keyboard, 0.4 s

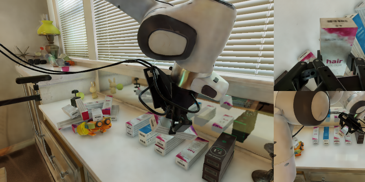R 100 242 429, -14 93 35, -13 -36 92, 44. Camera 388, -1 28 96, 100 2 0

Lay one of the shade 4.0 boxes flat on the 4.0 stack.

> d41 f38 w4 k5 q17 l20 x40
